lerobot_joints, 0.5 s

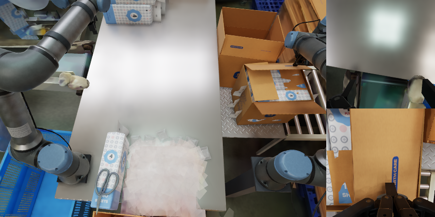R joints -98 -116 -95 -59 90 -102, 599 -696 402, 0 0 -100, 100 5 0, 1. L joints 72 -68 72 -94 -90 62, 659 402 595, 0 0 -100, -99 -15 0, 88. Camera -201 27 1415, 44 2 -90, 3 -100 -1
{"right_j1.pos": -98.1, "right_j2.pos": -116.4, "right_j3.pos": -94.7, "right_j4.pos": -59.2, "right_j5.pos": 90.1, "right_j6.pos": -101.7, "right_grip.pos": 1, "left_j1.pos": 72.1, "left_j2.pos": -68.0, "left_j3.pos": 72.1, "left_j4.pos": -94.3, "left_j5.pos": -89.7, "left_j6.pos": 62.1, "left_grip.pos": 100}

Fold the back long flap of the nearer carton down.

{"right_j1.pos": -98.3, "right_j2.pos": -116.9, "right_j3.pos": -98.2, "right_j4.pos": -55.1, "right_j5.pos": 90.0, "right_j6.pos": -101.9, "right_grip.pos": 0, "left_j1.pos": 72.1, "left_j2.pos": -68.0, "left_j3.pos": 72.1, "left_j4.pos": -94.3, "left_j5.pos": -89.7, "left_j6.pos": 62.1, "left_grip.pos": 100}
